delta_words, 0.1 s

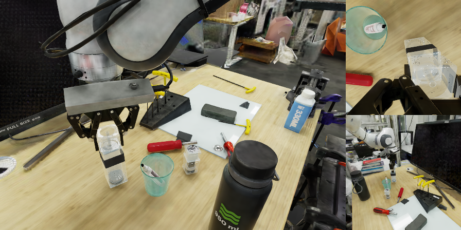R -122 338 386, 1 100 -1, -93 0 -36, 49. Camera 472, 3 55 83, 100 -6 0

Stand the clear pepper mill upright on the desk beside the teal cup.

R left 7 down 18 near 2 tipaway 1 close 41
